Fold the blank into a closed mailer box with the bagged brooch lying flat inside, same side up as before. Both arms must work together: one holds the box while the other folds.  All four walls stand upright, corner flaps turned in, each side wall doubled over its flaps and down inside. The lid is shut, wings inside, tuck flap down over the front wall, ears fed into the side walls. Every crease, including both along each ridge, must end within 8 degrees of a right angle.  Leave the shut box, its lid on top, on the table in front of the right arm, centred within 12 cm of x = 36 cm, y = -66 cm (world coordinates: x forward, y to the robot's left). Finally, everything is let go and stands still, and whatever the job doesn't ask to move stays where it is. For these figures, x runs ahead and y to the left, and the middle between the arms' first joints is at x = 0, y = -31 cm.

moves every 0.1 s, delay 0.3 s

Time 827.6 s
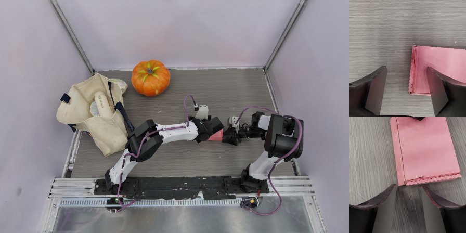C560 R563731355414548517520502598040 L530726367497570572600500504065

R501499502 L499513497497502502500
R501500502 L499513497497502502500
R501500502 L499513497497502502500
R501500502 L499513497497502502500
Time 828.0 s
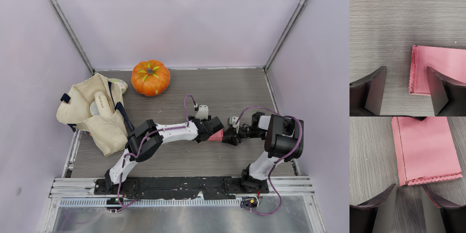C560 R563731354414548516520502598040 L530726367497570572600500504065

L499513497497502502500
L499513497497502502500
L499513497497502502500
R501500501 L499513497497502502500
R503500501 L499513497497502502500
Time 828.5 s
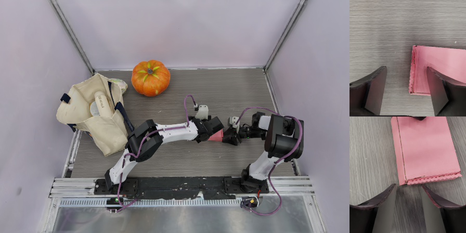C560 R563731354414548517520501598040 L530726367497570572600500504065

R504500501 L499513497497502502500
R505500500 L499513497497502502500
R504500502 L499513497497502502500
R503501504 L499513497497502502500
R501502507 L499513497497502502500
R501502508 L499513497497502502500
